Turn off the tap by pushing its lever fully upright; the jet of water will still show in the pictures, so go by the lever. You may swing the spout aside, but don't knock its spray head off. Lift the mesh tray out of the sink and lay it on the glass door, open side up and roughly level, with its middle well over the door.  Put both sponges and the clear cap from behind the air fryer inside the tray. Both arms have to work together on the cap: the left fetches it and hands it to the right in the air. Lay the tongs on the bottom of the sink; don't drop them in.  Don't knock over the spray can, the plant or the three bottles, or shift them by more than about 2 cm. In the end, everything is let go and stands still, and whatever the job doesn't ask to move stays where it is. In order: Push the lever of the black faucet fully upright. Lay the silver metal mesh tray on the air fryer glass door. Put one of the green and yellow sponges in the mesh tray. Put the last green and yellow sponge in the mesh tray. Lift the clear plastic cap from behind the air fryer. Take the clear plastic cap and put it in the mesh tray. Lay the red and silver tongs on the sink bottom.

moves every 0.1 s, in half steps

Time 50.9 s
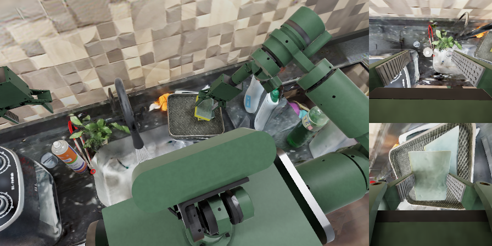C560 R521737405458590508590543490064e549603348 L395661347493598519593500537086e367585265 E500554

R430488513495484491500e479524488
R440490506496484488500e479524488
R448490501496484483500e480524486
R458492497498486482500e484522487
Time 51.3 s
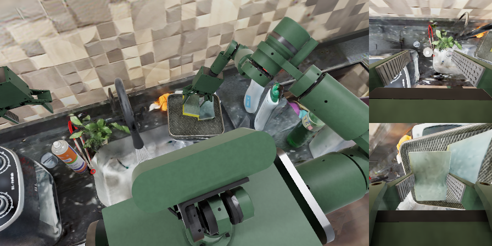C560 R510734406465594500594535498064e545608346 L395661347493598519593500537086e367585265 E500554

R467496498501490481500e484520487
R473496498501492481500e485520490
R479494498503492482500e488518491
R483494500505494483500e489514489
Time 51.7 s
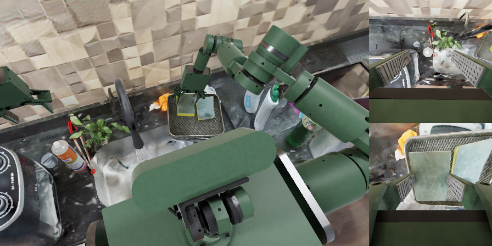C560 R503733406481598499598519505064e542612343 L395661347493598519593500537086e367585265 E500554

R487494501506496485500e490512492
R490496503504496489500e494510493
R493496502503498493500e495508496
R497498501504500495500e496502494
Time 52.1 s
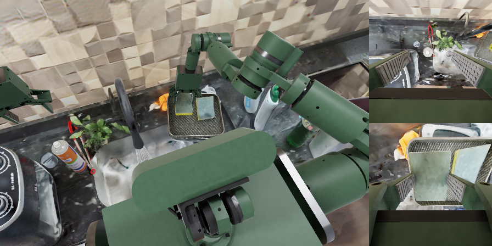C560 R501732406488599502599512508064e540614342 L395661347493598519593500537086e367585265 E500554

Re499500497
hold
hold
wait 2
R500512500
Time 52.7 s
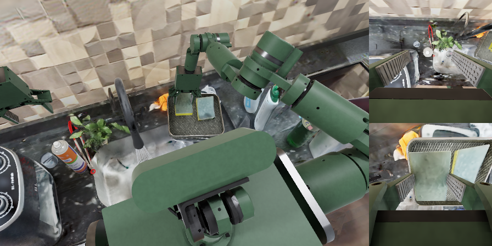C560 R501732406489599503599511508064e540614342 L395661347493598519593500537086e367585265 E500554

R500524500
R501528498
R501526498
R501526498e510508519
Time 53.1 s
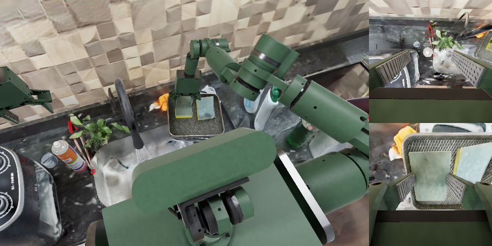C560 R501738406489599503599511508064e540617343 L395661347493598519593500537086e367585265 E500554

R500528500e511508521
R498526499
R501528498
R501526498
